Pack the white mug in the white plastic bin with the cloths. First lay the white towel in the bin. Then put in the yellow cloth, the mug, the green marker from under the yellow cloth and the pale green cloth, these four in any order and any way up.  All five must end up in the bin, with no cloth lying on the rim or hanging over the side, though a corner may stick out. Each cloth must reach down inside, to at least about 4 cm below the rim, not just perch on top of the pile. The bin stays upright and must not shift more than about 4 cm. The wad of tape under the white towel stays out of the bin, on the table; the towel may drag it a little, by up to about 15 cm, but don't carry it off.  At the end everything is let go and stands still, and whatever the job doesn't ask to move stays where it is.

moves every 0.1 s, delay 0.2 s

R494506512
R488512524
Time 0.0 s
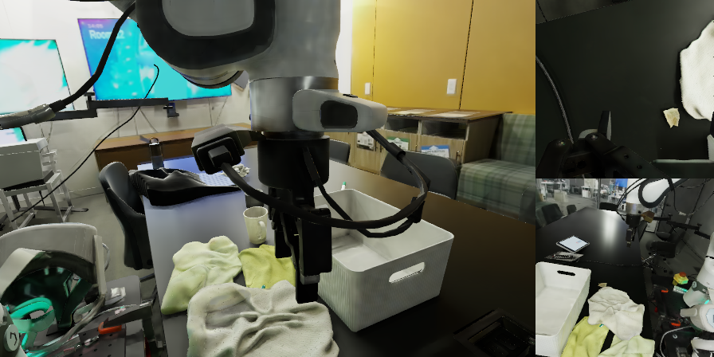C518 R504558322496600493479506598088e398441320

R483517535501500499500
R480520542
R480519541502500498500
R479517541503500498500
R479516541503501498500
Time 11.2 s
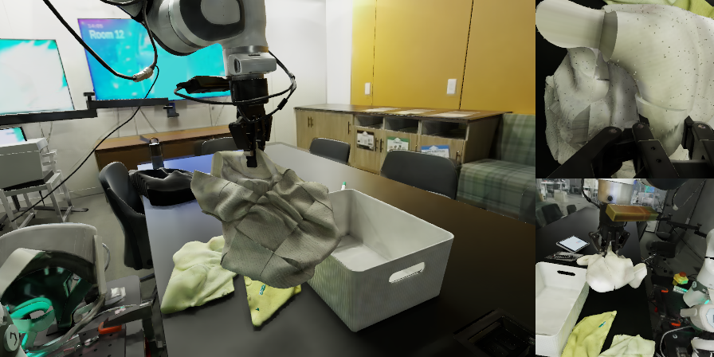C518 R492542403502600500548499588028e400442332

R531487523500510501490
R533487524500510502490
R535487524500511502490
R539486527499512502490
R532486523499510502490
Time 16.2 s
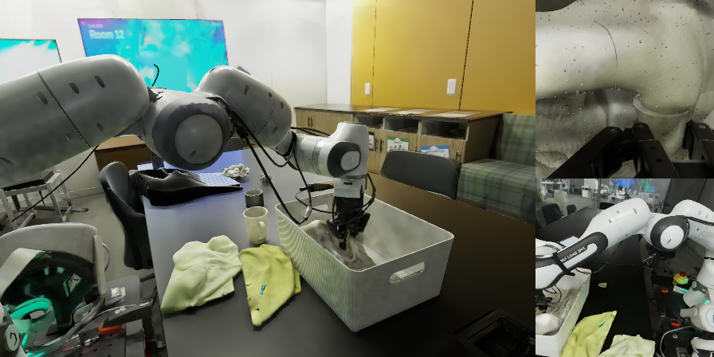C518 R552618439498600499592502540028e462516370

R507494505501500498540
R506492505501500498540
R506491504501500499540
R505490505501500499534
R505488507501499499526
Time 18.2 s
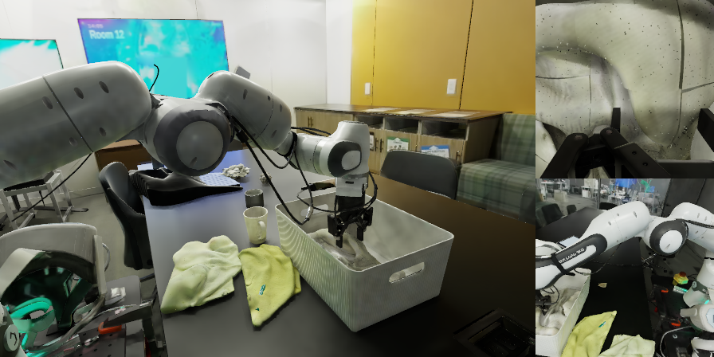C518 R554617440500600500591500541070e462518370

hold
hold
hold
hold
hold
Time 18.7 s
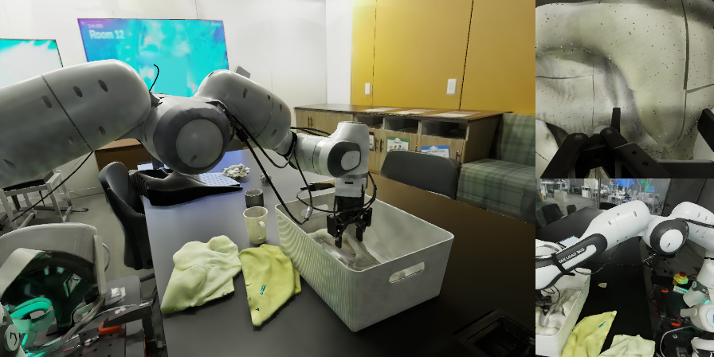C518 R553617440500600500591500541070e462517370

hold
R501485500500496500500
R500469500500492500500
R498448500500486500500
R494434499499483500500
R488426497499480501500
R484424496499478502500
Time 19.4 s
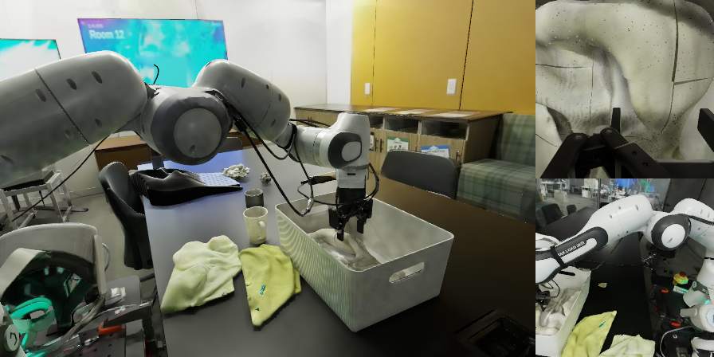C518 R555606441501600501587499550070e461510369

R472432493498476502500
R464440491498475501500
R454458489498476501500
R448472488498478500500
R450482488498480499500
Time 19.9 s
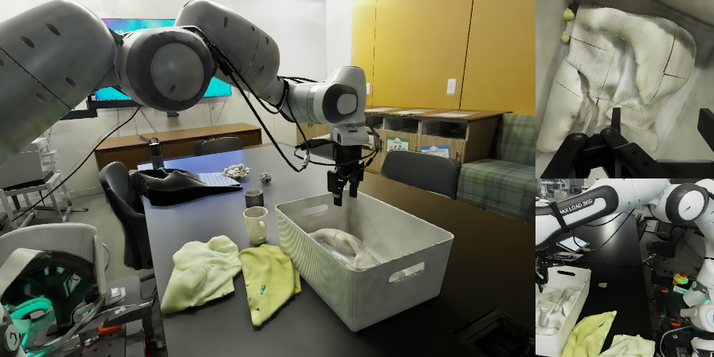C518 R549582441500600502571499570070e457492366

R450491487498482498500
R450496487498483498500
R450498488499484497500
R451498489499484497500
R451497489499484497500
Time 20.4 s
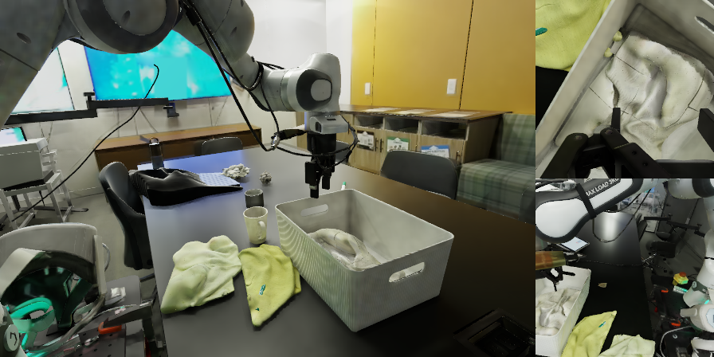C518 R530576439497600501554501584070e448473361

R453496490500484497500
R454499491500483496500
R456503492500482496500
R458505493500482496500
R461512495501480496517
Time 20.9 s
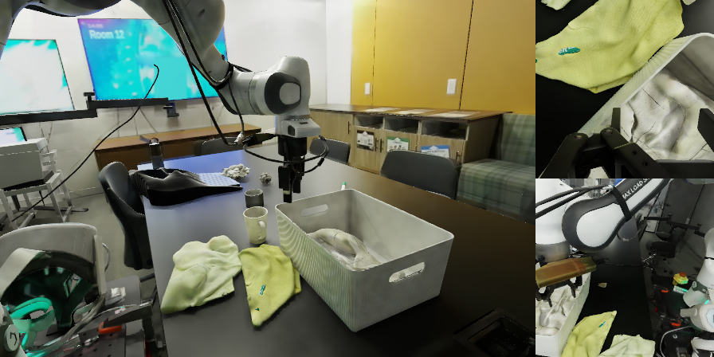C518 R511577436497600500538502592070e439462356

R465517496501479496517
R472518498501481496515
R478525500501481496506
R484530502501480496500
R488532504501481497500
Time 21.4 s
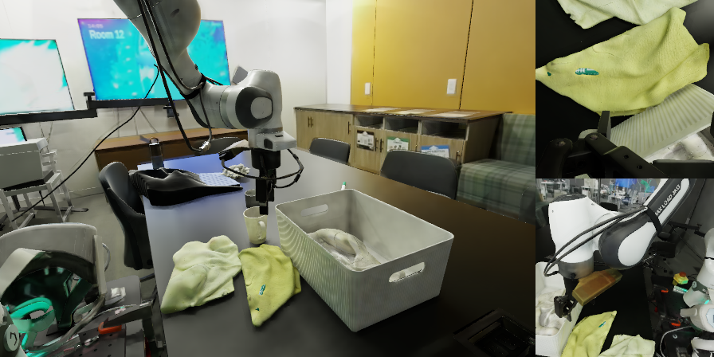C518 R494585432497600499517502598088e433457353

R494537508502481497500
R499540512502483497500
R503540514502484498500
R506536515502486498500
R509530516502488498500
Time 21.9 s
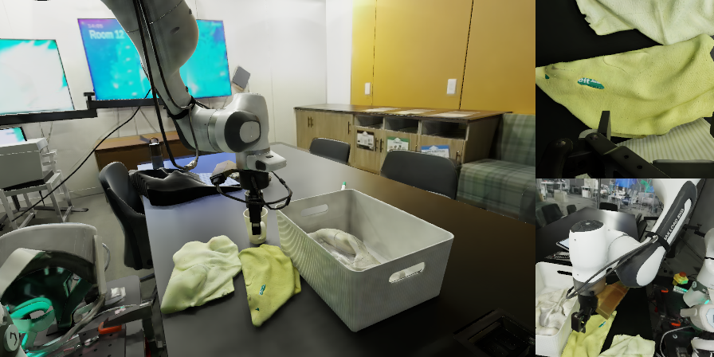C518 R487597429498600498497502600087e434458354

R511525516502490497500
R512520516502492497500
R512516517502493497500
R512514517502493497500
R512513518502494497500
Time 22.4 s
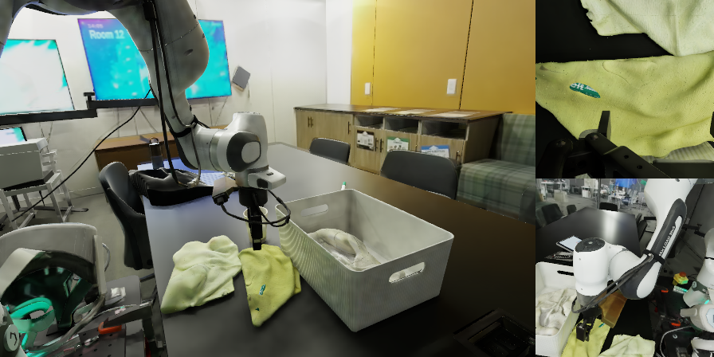C518 R486607429498600498487501599087e439463357

R512513518502494497500
R512513518501494497500
R512511518501494497500
R512509519501495497500
R513506520502496497500
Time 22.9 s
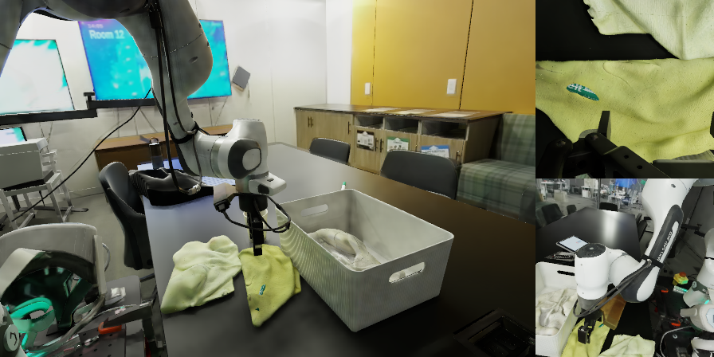C518 R486611428498600499483501599087e440465358

R513505520502497497500
R513504519502497497500
R513504519502497497500
R511504517501498498500
R509502513
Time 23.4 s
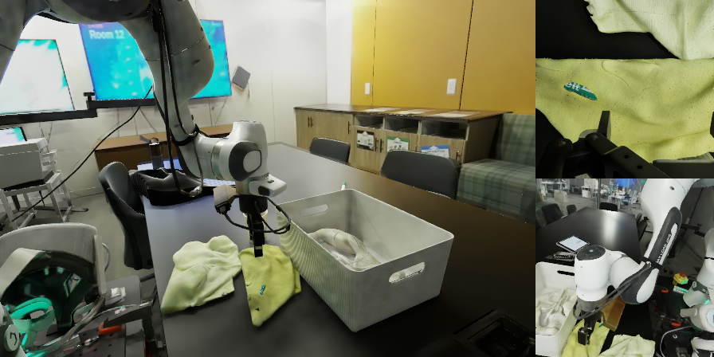C518 R486612429498600499481501598087e441466359

R507501509
R504499504
R501498500
R499497497
R498497497
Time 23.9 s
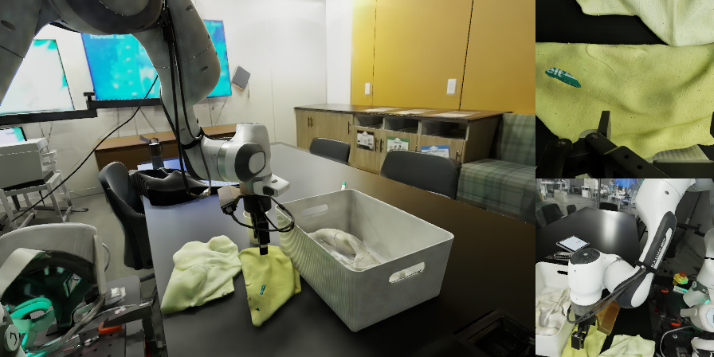C518 R489613434500600500479500598087e443468361

R498498496
R498498496
R498497497
R498497497
R499497498
R499497498
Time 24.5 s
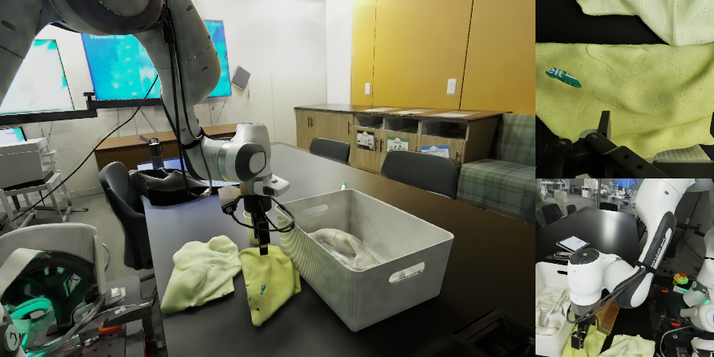C518 R489613434500600500480500598087e443469361

R499497499
R499498499
R498498499
R498499499
R498500499
R498500499
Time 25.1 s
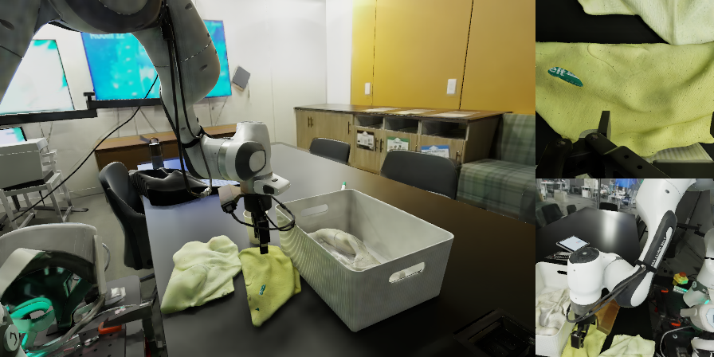C518 R489612433500600499480501598087e443468361

hold
hold
hold
hold
hold
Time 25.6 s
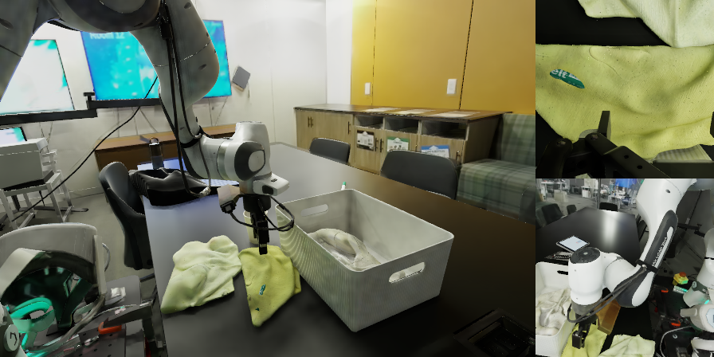C518 R489612433500600499480501598087e443468361

R500514501
R500525501
R501534502
R502531504
R503532505
R505529507
R507526508
R508524509
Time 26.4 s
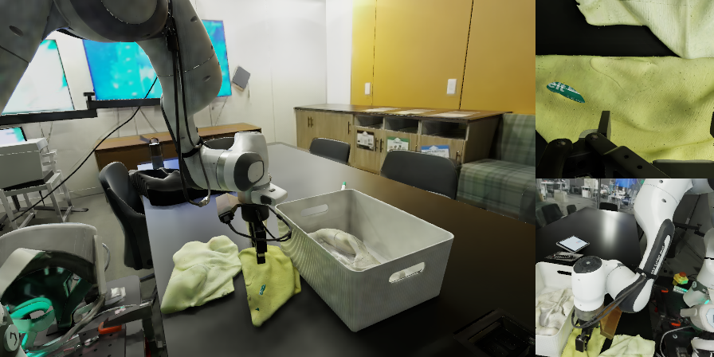C518 R487619431499600498480502598087e444471363

R508522509
R508521509
R508521509
R508521509
R508520508
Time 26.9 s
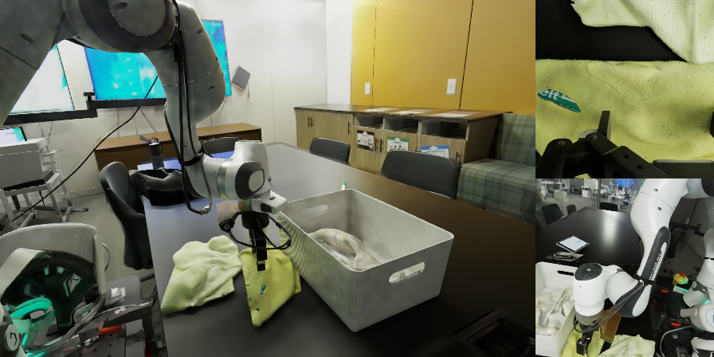C518 R487624431499600498480502598087e446474364

R508517508
R508514508
R508513508502499499460
R507512507502499499460
R506512506502499499460
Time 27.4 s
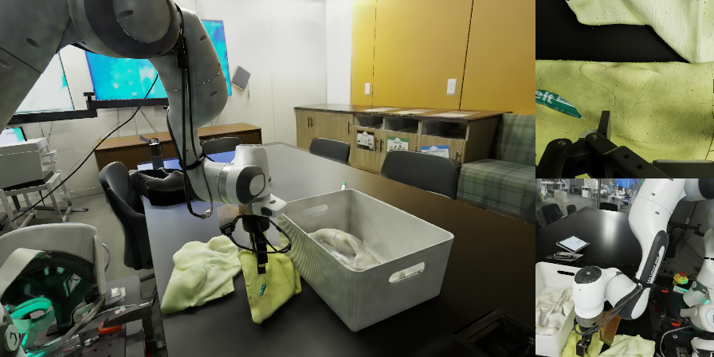C518 R487627432499600498480501598086e447476366

R504509504501500500460
R503508503501500500460
R503506502500500500460
R502504501500500500460
R502504501
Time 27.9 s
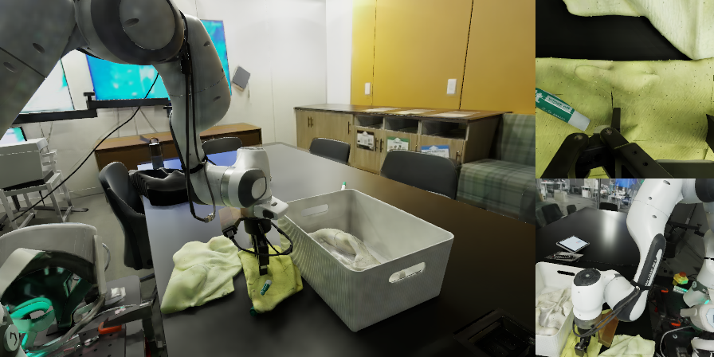C518 R488629433500600500479500598070e448478366

R502504500
R502504500
R501504500
R501504500
R501504500
R501504500
R501504500
R501504500
R501504500
R501504500
R501504500
R501504500
R501504500
R501504500
R501504500
R501504500
R500488498
R499472497
R498450495
R496430492
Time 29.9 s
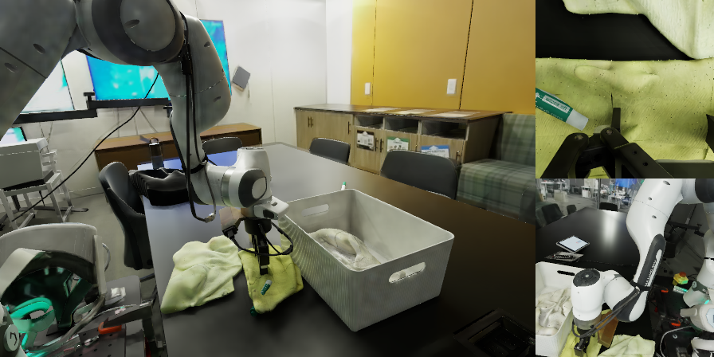C518 R488628434500600500479500598070e447477366

R493414488500499501490
R490429485
R486428481499497502490
R484428482498496503490
R483421483498496504490
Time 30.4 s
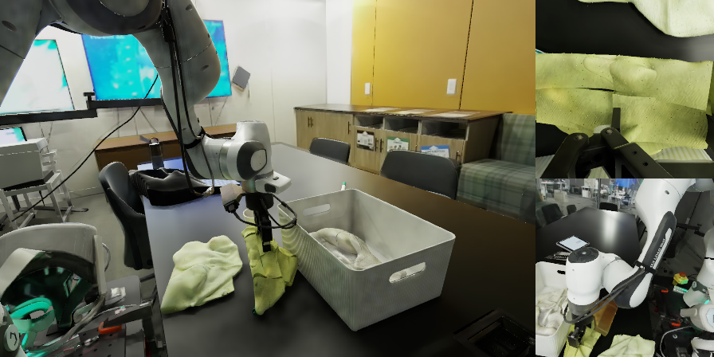C518 R492608435503600501479499598070e441466360

R485415484499495503490
R485412484499495503490
R484413483499495502490
R484415483498495502490
R493419485499494503490
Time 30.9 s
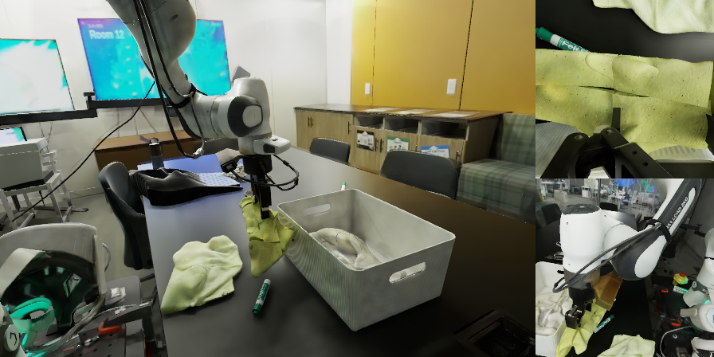C518 R492584435502600501476499597070e432456353

R503422487499494503490
R517441489499494503490
R527460492499494504490
R532476494500495505490
R536489497500495505490
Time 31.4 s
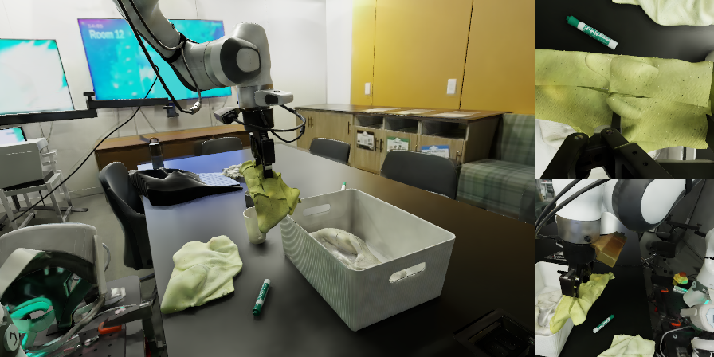C518 R496558433504600500472501596070e422449346

R540496500500495505490
R542499501500495505490
R543498502499494504490
R545497502499494503490
R545496502499494503490
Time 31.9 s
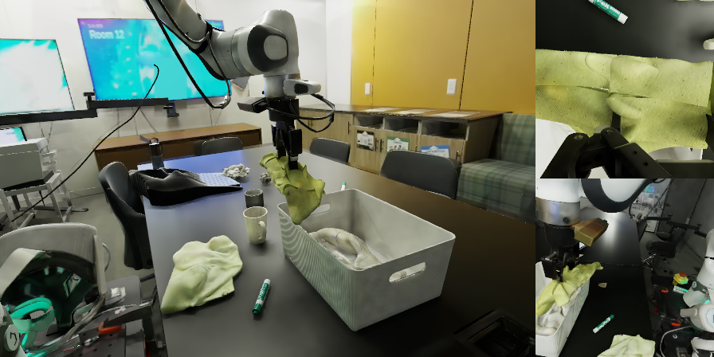C518 R512554432503600501469500595070e430454348

R544501502499494503490
R544506502499494503490
R542510502499494503490
R532522501500495503490
R522531500500496503490
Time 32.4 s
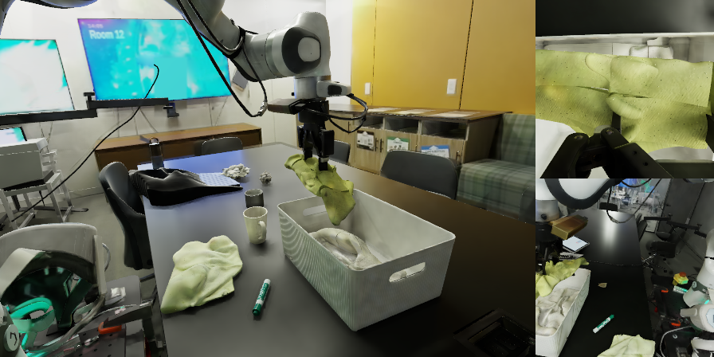C518 R531557432503600500465501594070e442463353

R514536499500496503490
R506538500500496502490
R500539500501497501490
R495539500501497501490
R491539498501497501490
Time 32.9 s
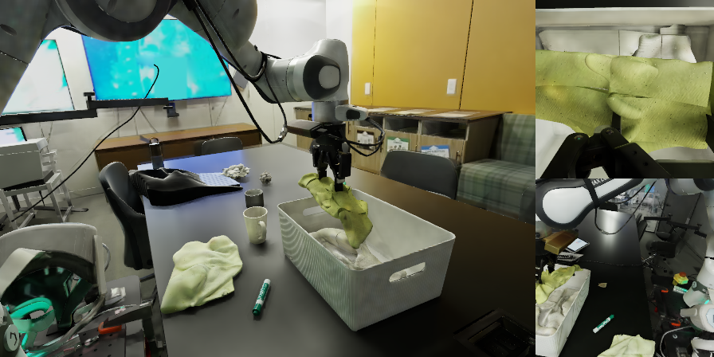C518 R538573431500600499464501593070e450473356

R489537496
R489532496
R489525496
R490518496
R491512497
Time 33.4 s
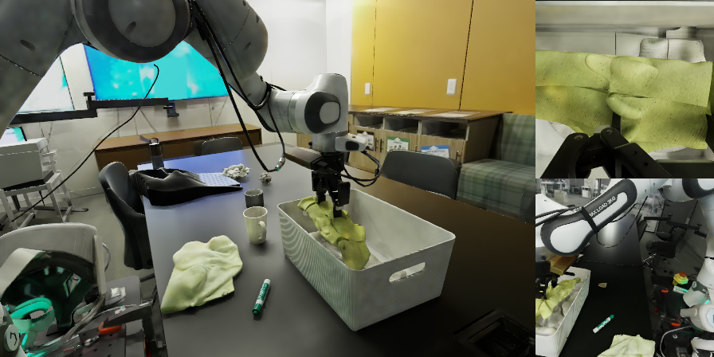C518 R537589431500600500463500593070e454477357

R492508497
R492505497
R493504497
R493503497
R493502497
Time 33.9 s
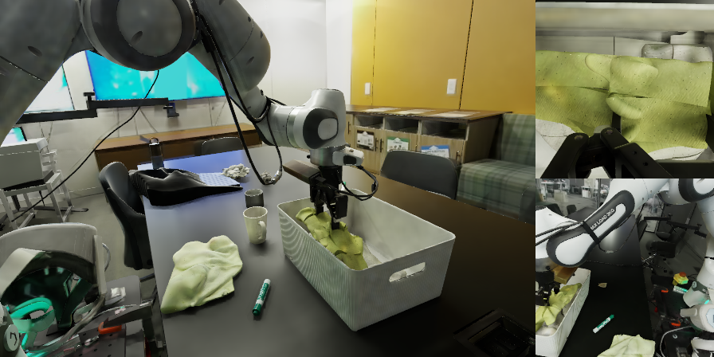C518 R535596431500600500462500592070e455480358

R493502497
R493500497
R494498497500500499514
R494496497500500500505
R494494498500500500505
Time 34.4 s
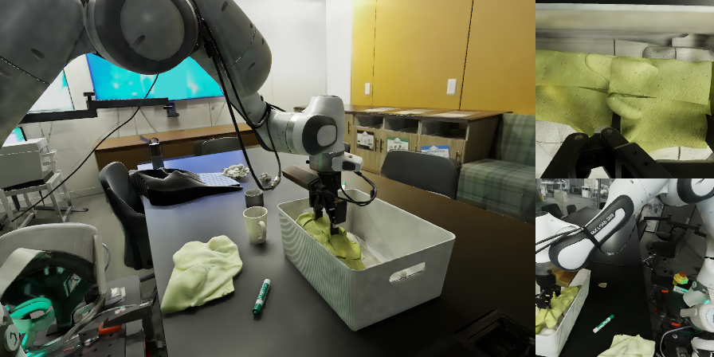C518 R535600431500600500462500592070e455481358

R494493498
R495493498
R495493498
R495493497
R495493497
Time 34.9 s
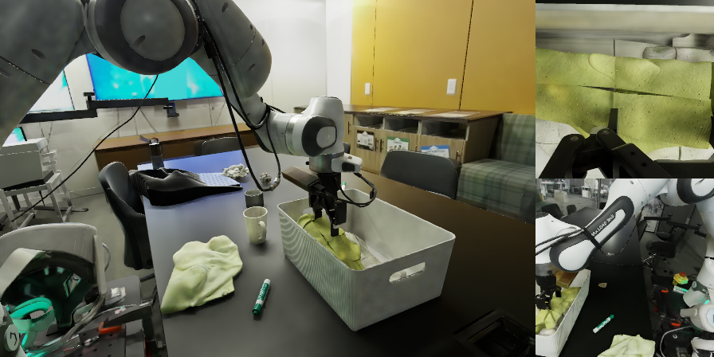C518 R535600431500600500462500592074e455481358

R495493497
R496494498
R497496498
R498499499
hold
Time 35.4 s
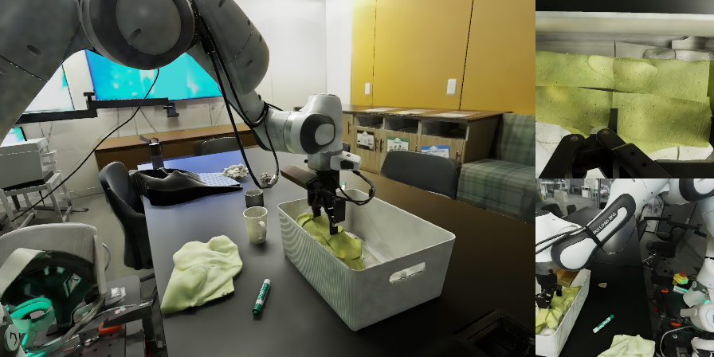C518 R534598430500600500461500592074e455479358

hold
hold
hold
hold
hold
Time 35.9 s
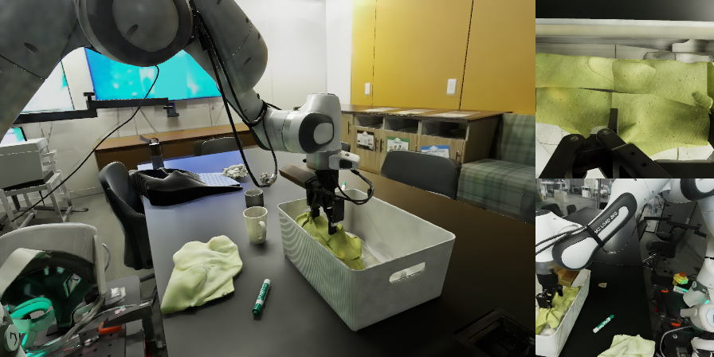C518 R533598430500600499461501592074e454479358

hold
R500501502
R500501502
R500501502
hold
hold
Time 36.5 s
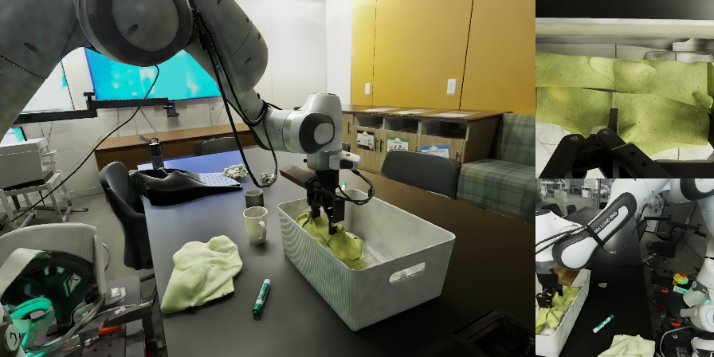C518 R533598430500600500462500592074e454478358

R501490502
R501479501
R501463501
R499449500
R497446498
R496448497
R495465496
R496480495498498502500
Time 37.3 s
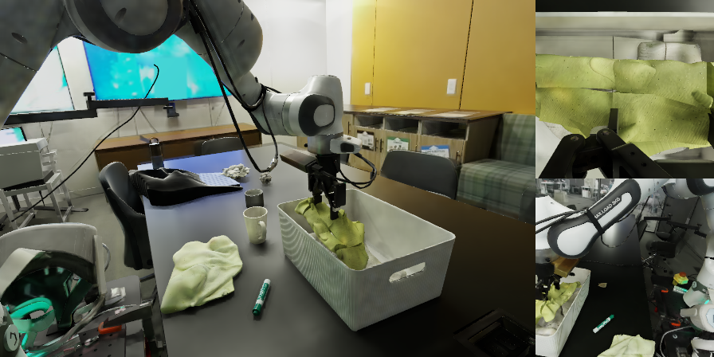C518 R535586431501600501463499593074e452474357

R496492495498498502500
R496498495499498502500
R497498496
R497498496
R497498497
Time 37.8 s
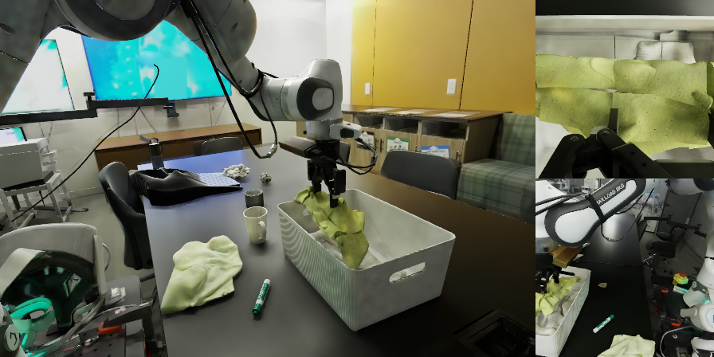C518 R534580431501600501463500593074e449471355

R497498498
R498498500
R499497500
R500497500
R500498500
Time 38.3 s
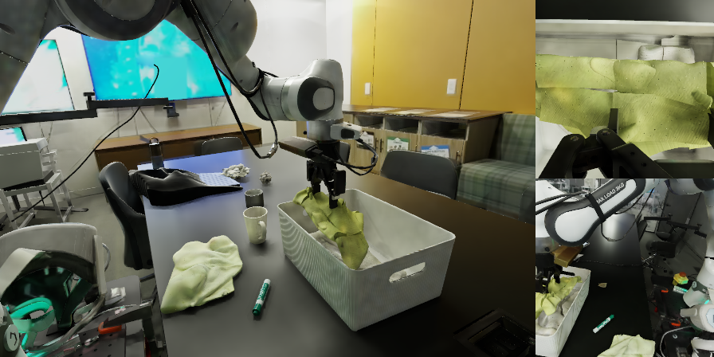C518 R534580430500600500461500592074e450471355

hold
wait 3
R500512500
R500523500
R501533500
R502539501
